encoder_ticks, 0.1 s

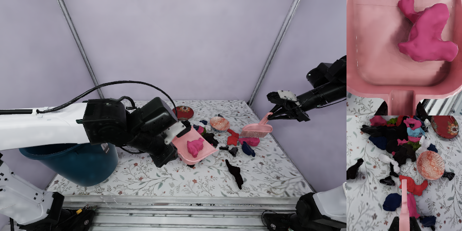R joints -14 87 88 -83 -36 -98, 295 -365 252, 25 55 -80, 97 -12 22, 8. L joints -70 92 83 -49 -5 -13, 152 21 209, 27 -46 -85, -84 -54 3, 26. Camera -92 8 579, 77 2 -64, 2 -100 -1
1890,3039,3047,1105,1634,938,8,1252,3100,2989,1490,1989,1905,26

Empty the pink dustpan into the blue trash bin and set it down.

1896,3070,3008,1091,1596,773,0,1296,3030,3015,1448,2001,1894,0
